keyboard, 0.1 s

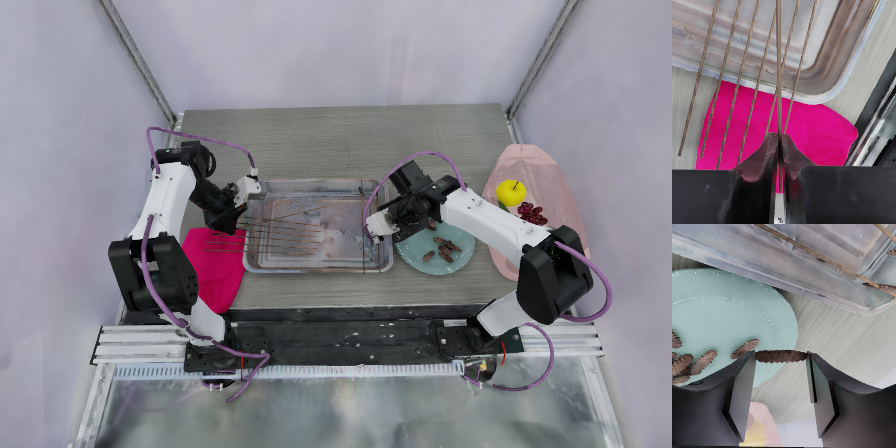R 169 837 464, -22 94 26, -46 -33 82, 43. L -266 803 417, 43 90 0, 33 -16 -93, 2. Camera 941, -1 88 47, 100 1 0

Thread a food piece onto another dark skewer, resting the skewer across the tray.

R> a4 r2 i2 q1 j1 x1 L> d10 r2 s11 k1 q2 l1 x2
